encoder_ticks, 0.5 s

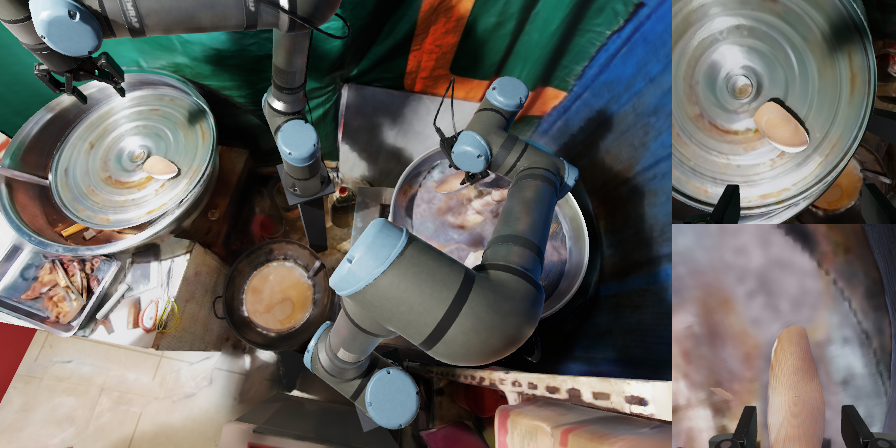R joints 127 -73 93 -111 -92 -148, 400 116 929, 0 0 -100, -8 100 0, 58. L joints 93 -78 -89 -102 88 99, -401 466 1158, 1 5 -100, 99 -11 1, 80. Camera -84 -218 1749, 12 34 -93, 94 -33 0
3488,1218,3110,785,1006,362,58,3101,1159,1030,887,3052,3171,80

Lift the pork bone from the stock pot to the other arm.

3490,1257,3158,698,1006,403,58,3101,1159,1030,887,3052,3171,80
